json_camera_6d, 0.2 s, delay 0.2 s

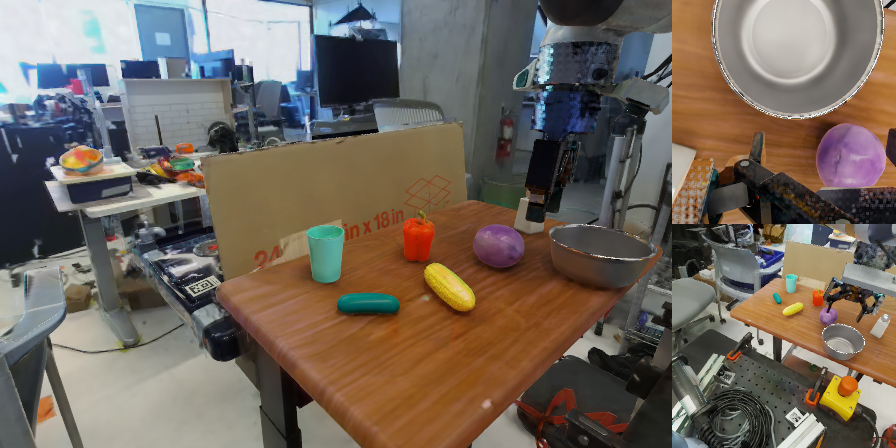R 287 -9 537, -6 96 26, -63 17 -76, 88. Camera 253, -1 -94 -35
{"arm": {"position": [0.287, -0.009, 0.537], "rotation": [0.773, 0.215, -0.597, -0.631, 0.166, -0.757], "gripper": 0.088}}

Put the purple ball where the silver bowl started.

{"arm": {"position": [0.251, -0.009, 0.537], "rotation": [0.753, 0.219, -0.621, -0.658, 0.246, -0.712], "gripper": 0.088}}
